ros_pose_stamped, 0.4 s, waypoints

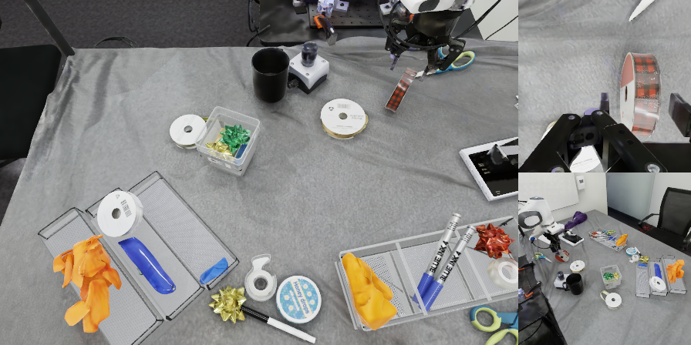R 386 30 100, 1 0 -100, 51 86 0, 61. Camera 908 -279 634, -46 -2 -89, 0 100 -2
pose: {position: {x: 0.3856, y: 0.0300, z: 0.0997}, orientation: {x: 0.266, y: 0.964, z: 0.000, w: 0.003}}
gripper: {position: 0.0605}

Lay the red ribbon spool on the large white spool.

pose: {position: {x: 0.3949, y: 0.0290, z: 0.0869}, orientation: {x: 0.260, y: 0.965, z: -0.006, w: 0.000}}
gripper: {position: 0.0060}
